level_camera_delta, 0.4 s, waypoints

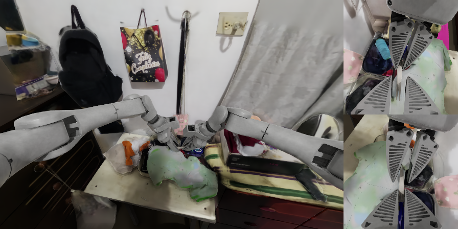R 72 620 532, -42 87 26, -3 -30 95, 12. L 27 618 531, 47 88 5, 3 4 -100, 35. Base. Camera 766, 0 59 81, 100 0 0

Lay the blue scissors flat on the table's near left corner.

R500500500500500500488 L502502499500500500491 B500500500
